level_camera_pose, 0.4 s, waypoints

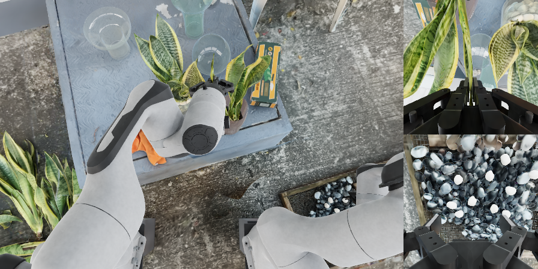R 624 1226 0, -10 99 -3, 28 0 -96, 85. L 23 750 369, 11 68 72, -98 18 -2, 5. Camera 1406, -2 96 26, 100 2 0
R656806250490599497528500404085 L506687342511568572402518498005

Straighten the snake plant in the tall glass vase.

L500688339516561578402521504000
